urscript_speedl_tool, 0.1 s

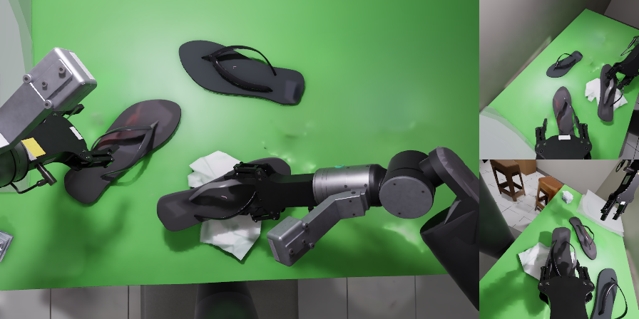R 53 590 -42, -77 64 -8, -34 -29 89, 59. L -168 537 55, 35 89 29, 62 1 -78, 70. Camera 689, 9 100 2, 100 -9 0

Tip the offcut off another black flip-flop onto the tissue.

speedl(in_tool([0.005, 0.002, 0.003, 0.00, 0.00, 0.00]), a=5) # right
rq_move(187) # right
speedl(in_tool([-0.001, 0.005, 0.001, 0.00, 0.00, 0.00]), a=5) # left
rq_move(0) # left
